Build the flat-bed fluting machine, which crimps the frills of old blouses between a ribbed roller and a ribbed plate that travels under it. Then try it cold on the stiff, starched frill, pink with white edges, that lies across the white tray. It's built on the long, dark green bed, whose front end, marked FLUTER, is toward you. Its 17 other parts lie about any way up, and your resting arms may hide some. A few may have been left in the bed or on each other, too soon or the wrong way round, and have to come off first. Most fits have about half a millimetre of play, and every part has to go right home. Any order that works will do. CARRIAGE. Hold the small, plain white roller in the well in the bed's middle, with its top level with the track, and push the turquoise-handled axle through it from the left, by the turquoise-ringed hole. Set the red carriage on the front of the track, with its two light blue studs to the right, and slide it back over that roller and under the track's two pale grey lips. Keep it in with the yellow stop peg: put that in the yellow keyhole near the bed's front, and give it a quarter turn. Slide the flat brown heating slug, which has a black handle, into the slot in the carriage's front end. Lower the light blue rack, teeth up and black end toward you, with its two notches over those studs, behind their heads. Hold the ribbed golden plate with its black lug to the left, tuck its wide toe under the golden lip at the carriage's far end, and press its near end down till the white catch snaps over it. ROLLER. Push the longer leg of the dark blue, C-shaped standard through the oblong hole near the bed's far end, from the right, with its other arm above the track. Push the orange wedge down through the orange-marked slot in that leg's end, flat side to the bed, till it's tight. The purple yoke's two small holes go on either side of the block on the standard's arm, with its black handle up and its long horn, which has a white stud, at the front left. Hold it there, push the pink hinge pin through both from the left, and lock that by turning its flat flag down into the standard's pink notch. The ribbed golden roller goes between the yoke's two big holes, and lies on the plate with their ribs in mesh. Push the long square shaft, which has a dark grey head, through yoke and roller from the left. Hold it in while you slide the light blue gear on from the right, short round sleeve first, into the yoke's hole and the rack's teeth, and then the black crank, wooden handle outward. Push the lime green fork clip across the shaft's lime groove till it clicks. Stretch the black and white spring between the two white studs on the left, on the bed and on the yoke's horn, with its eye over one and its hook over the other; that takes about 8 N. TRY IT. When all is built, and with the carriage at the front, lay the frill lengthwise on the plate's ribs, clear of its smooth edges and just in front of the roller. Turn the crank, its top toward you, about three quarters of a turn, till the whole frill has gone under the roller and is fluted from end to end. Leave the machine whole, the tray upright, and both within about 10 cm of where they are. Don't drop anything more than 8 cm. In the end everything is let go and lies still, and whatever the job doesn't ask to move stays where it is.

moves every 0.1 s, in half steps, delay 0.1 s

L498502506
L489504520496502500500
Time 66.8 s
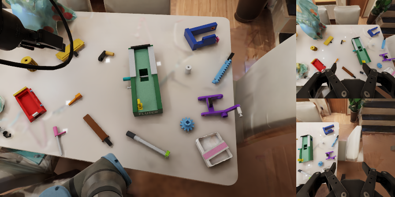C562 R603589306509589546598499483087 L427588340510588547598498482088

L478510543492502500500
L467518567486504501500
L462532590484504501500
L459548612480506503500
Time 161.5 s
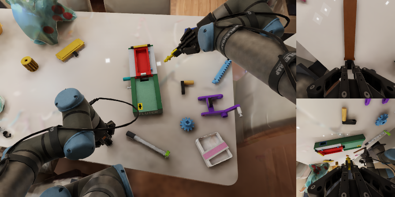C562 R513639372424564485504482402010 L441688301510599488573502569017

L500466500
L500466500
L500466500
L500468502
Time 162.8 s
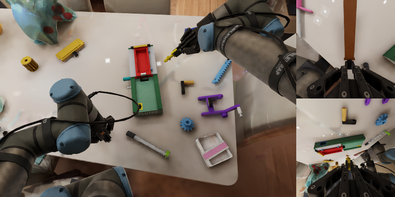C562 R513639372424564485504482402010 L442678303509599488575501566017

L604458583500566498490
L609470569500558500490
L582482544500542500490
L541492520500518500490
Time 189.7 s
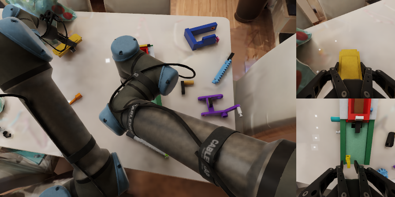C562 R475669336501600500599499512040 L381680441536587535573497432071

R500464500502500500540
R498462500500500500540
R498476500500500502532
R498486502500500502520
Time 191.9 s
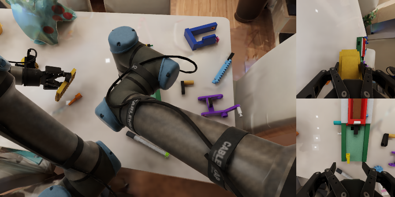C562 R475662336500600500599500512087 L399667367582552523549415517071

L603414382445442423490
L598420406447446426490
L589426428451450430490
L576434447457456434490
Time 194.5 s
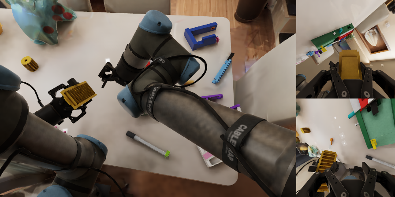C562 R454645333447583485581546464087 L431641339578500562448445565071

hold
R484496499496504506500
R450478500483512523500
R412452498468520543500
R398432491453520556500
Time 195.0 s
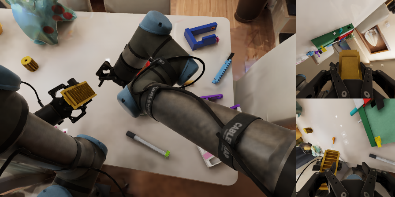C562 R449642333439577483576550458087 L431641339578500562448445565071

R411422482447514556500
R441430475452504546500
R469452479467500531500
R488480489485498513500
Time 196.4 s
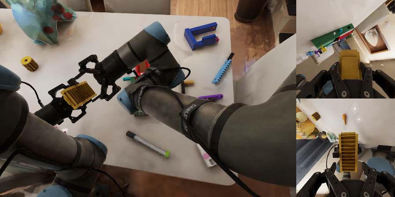C562 R431629328416542467553555435087 L431641339578500562448445565071

R486508493
R486508495500498500500
R490506496
R490506498
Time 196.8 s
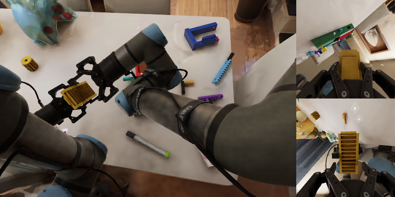C562 R429630327416542466553555435087 L431641339578500562448445565071

R490506496
R490506496
R492506496
R492506496
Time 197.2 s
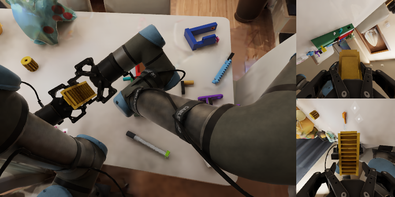C562 R428630327416542466553555436087 L431641339578500562448445565071

R492506498
R492506498
R494504498
R494504498
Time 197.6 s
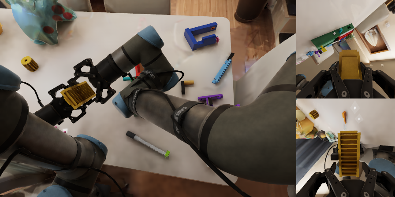C562 R427631327416542466553555436087 L431641339578500562448445565071

R494504498
R494506498
R494504498
R494504498
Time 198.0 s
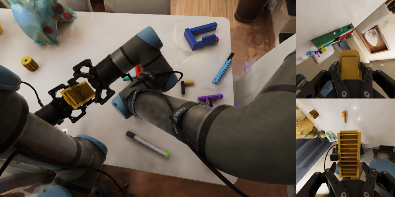C562 R426631326416542466553555436087 L431641339578500562448445565071

R494504498
R494506496
R494506498
R492506498
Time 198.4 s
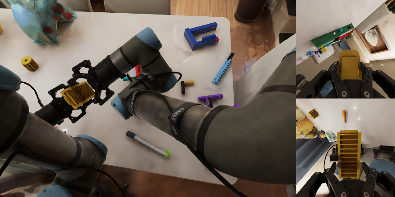C562 R425632326416542466553555436087 L431641339578500562448445565071

R494504498
R496502498
hold
R500502500500500500460
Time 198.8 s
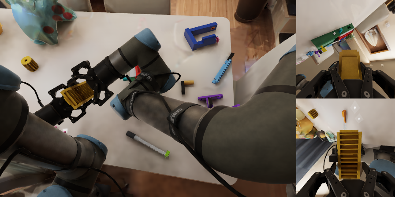C562 R424632326416542466554555436087 L431641339578500562448445565071

R500502500500500500460
R500502500500500500460
R500502500500500500460
R500502500500500500460
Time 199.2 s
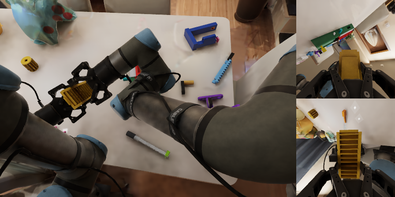C562 R424632326416542466553555436071 L430641339578500562448445565071

R500502500500500500460
hold
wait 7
L502500500500502500517
L502500500500502500517
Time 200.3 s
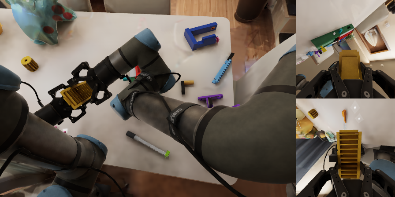C562 R424632326416542466553555436071 L430641339578500562448445565071

L502500500500502500517
L498500500500500500513
L490500494
L483500487
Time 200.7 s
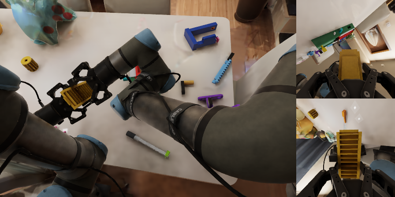C562 R424632326416542466553555436071 L431641339579500562448445566087

L479500485
L481500487
L483500487
L483500487
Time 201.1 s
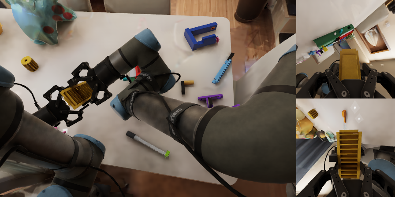C562 R424633326416542466553555436071 L427641336579500562448445566087

L484500489
L486500491
L488500491
L488500491
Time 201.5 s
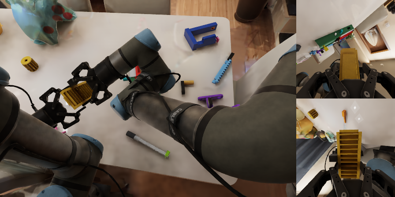C562 R424633326416542466553555436071 L425641334579500562448445566087

L490502494
L490502496500500500460
L492500496500500500460
L492500496500500500460
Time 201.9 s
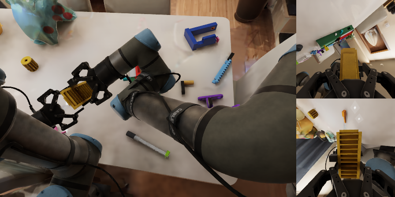C562 R424633326416542466553555436071 L423641333579500562448445566079

L492500494500500500460
L492500496500500500460
L492500496500500500460
L494500498500500500473
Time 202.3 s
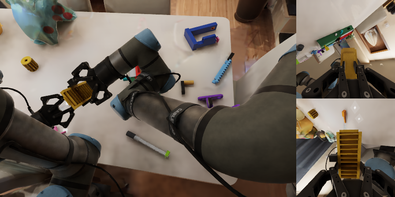C562 R424633326416542466553555436071 L422641332579500562448445566025

L494500496500500500488
L496500496
L494500496
L496500498
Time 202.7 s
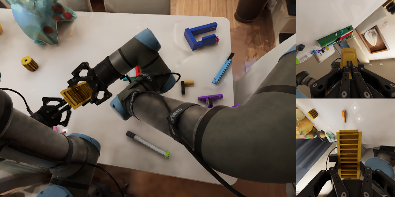C562 R424633326416542466553555436071 L421641331579500562448445566005

L494500498
L496500498
L494500496
L494500496
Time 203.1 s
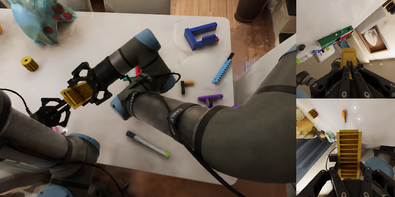C562 R424633326416542466553555436071 L421641331579500562448445565005

L494500496
hold
hold
hold
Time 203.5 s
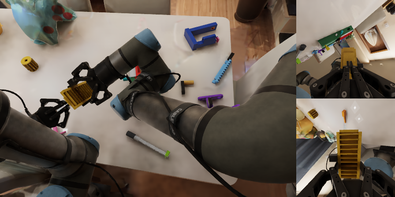C562 R424633326416542466553555436071 L420641330579500562448445565005

hold
R500502506502500498490
R501512526508502494490
R504526554517504487490
R512540581525506481490
R526554599531504473490
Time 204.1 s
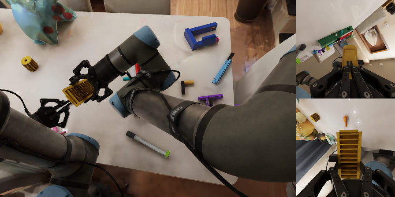C562 R425636331418548470555556439071 L420641330579500562448445566005

R541564610535500468490
R559568615536494460490
R577568610536490456490
R596562602534484453490
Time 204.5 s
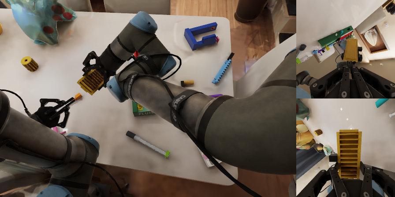C562 R433647350431569481568555451071 L420641330579500562448445566005

R606554589530480453490
R611542575526474455490
R609532559520474459490
R600522545514474465490
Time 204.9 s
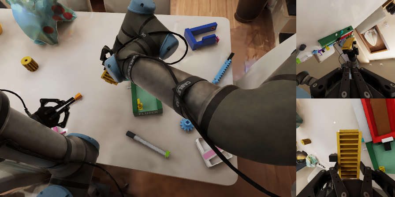C562 R451656365455589489587540471071 L420641330579500562448445566005

R579514532509480472490
R551508520505488482490
R524504509502496492490
R506500504
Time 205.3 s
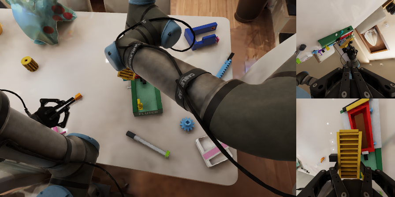C562 R464658370471595490595527483071 L420641330579500562448445566005

hold
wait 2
R508506510500496496490
R525522533503486484490
R549536558505472470490
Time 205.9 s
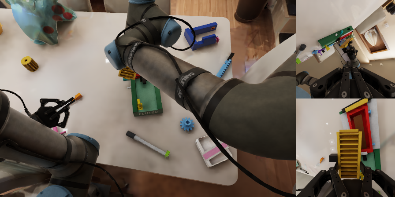C562 R465659372473596489596525484071 L420641330579500562448445566005

R567544573506464462490
R571538567502462462490
R554526546499472472490
R529512521499486486490
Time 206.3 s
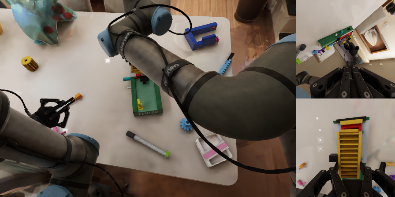C562 R476665383496599488600504505071 L420641330579500562448445566005

R510504504
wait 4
L500502502
L498506504496504500495
L496514506490508502514
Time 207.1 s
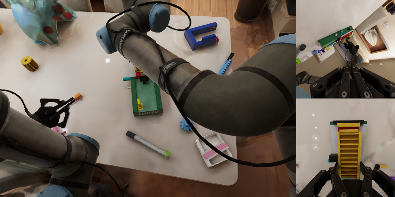C562 R478666385501599488600500509071 L420641330579500562448445566005

L494522510484512503500
L491530514482516505505
L489536522478518505493
L487540529474522507487
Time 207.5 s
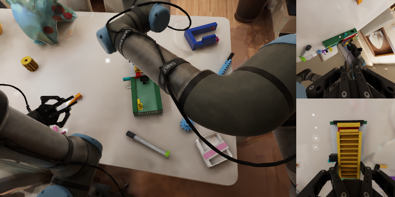C562 R478667385501599488600500509071 L418646332583507555455451574013

L486544537471522511500
L486548547469524513500
L487552557467522515500
L489554570467520517500
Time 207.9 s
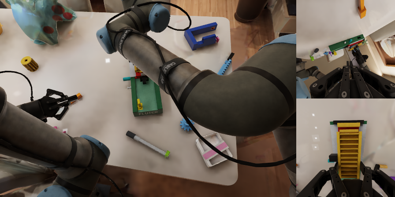C562 R478667385501599488600500509071 L416654340589522540469463588006

L494556582467518519500
L502554592469518521500
L511554603471516523500
L519550613473514525500
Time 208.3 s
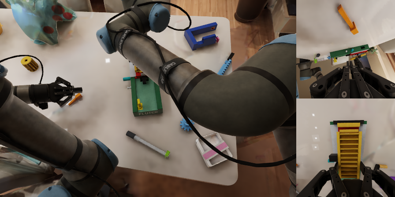C562 R478666385501599488600500509071 L415664355589539524484479596006

L531548619475510525500
L545542624477508523500
L558540625481504521500
L569534623485502521500
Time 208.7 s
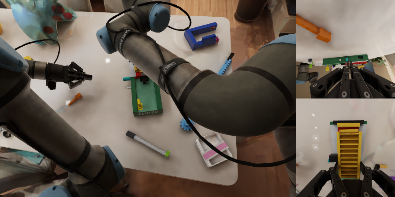C562 R478666385501599488600500509071 L421672376583555511492492599006

L577530618489500520500
L585526612491500518500
L590522602493500516500
L590518592493498514500
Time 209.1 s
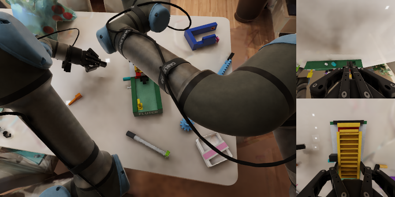C562 R478666385501599488600500509071 L435677398576565507493498600006

L585514578496498510500
L577512564498498508500
L566508549
L550504536500498504500
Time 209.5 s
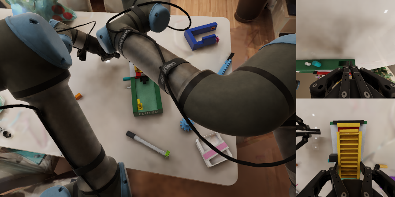C562 R478666385501599488600500509070 L448679410572569506492500600006

L531504521
L514502509
hold
hold
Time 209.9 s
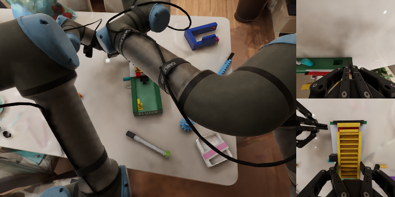C562 R478666385501599488600500509070 L455680415570571506492499600006

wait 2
R498506502
R498514504
R498514504
R500518502502500502490
R500518502
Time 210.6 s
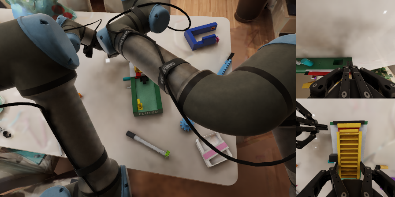C562 R478667385500599488600501509070 L455680415570571506492500600006

R502520500
R500510504
R500512506
R498510508
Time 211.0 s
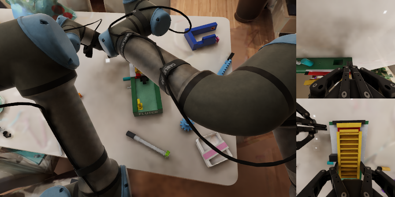C562 R478670385499599489600502509070 L455680415570571506492500600006

R498508510
R500506506
R500506506
R500504506
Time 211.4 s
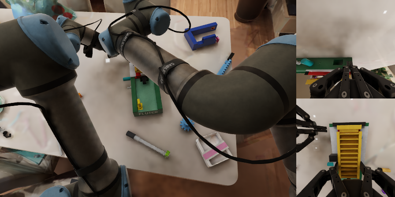C562 R478670387499599489600502509070 L455680415570571506492500600006

R500504506
R500506506502500500490
R500510504
R500510504506500500490
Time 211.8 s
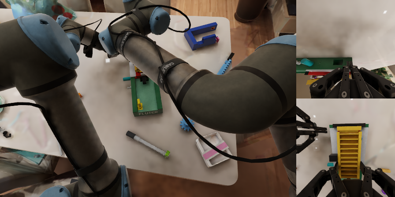C562 R478670388499599490600502509071 L455680415570571506492500600006

R500506500
R500508500506500500490
R498506500506500500490
R500506500506500500490
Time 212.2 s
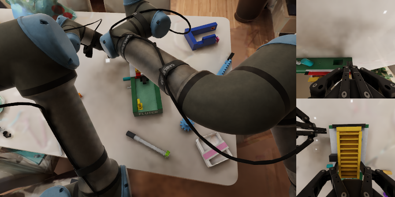C562 R478672388499600493600502509071 L455680415570571506492500600006

R500506500506500500490
R500506500
R500508500506500500490
R500506500
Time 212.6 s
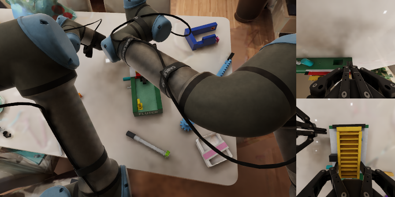C562 R478672388498600496600502509071 L455680415570571506492500600006

R500504500
hold
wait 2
R500502490
R501500480
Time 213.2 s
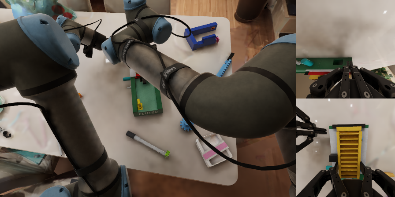C562 R478673388498600498600502509071 L455680415570571506492500600006

R501500470
R501500470
R501500468
R501500468
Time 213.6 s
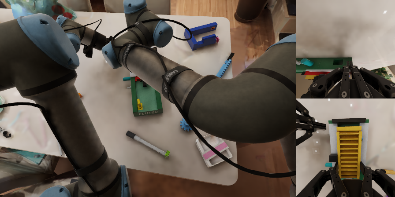C562 R478673384499600498600502509071 L455680415570571506492500600006

R501500468
R501500470
R503500470
R503500470
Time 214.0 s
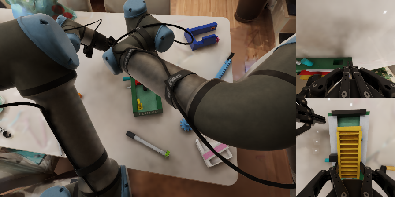C562 R479673378499600498600502509071 L455680415570571506492500600006

R501500470
R501500470
R501500470
R503500470
